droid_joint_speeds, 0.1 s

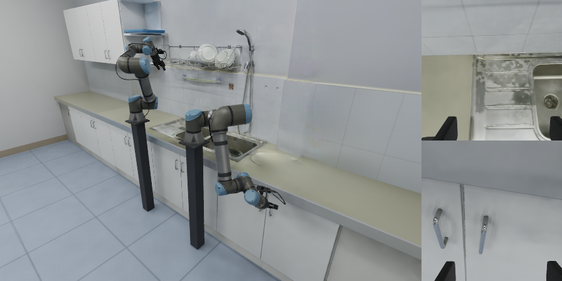R joints -26 -19 90 -134 -47 -137, 50 -988 636, 77 -1 -64, 10 -99 14, 87. L joints -46 -55 -109 -85 72 41, 380 439 1341, 48 0 -88, -1 -100 0, 87. Camera -1088 -1492 1600, 69 61 -39, 66 -75 0

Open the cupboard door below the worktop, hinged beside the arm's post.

[0.02, 0.07, 0.24, -0.09, -0.31, -0.05, 0.01, 0.00, 0.00, 0.00, 0.00, 0.00, 0.00, 0.00]
